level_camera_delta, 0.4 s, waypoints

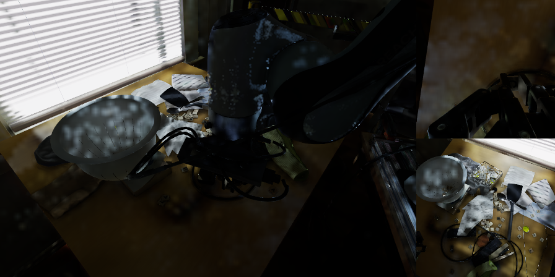R 52 421 320, 3 100 -1, -92 3 38, 17. Camera 542, 1 66 75, 100 -1 0

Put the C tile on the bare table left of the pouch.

R522525382500484503483
